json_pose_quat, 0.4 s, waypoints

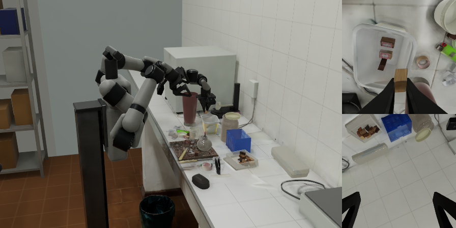R 277 -251 383, 78 4 -63, 29 86 41, 89. L 537 64 140, 5 4 -100, -99 13 -4, 14. Camera -368 -1632 814, 35 87 -34, 93 -38 0
{"right": {"position": [0.277, -0.251, 0.383], "rotation": [0.411, 0.226, 0.874, 0.130], "gripper": 0.089}, "left": {"position": [0.537, 0.064, 0.140], "rotation": [0.031, -0.660, 0.751, 0.001], "gripper": 0.014}}

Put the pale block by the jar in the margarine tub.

{"left": {"position": [0.567, 0.057, 0.062], "rotation": [-0.017, -0.663, 0.749, 0.001], "gripper": 0.008}}
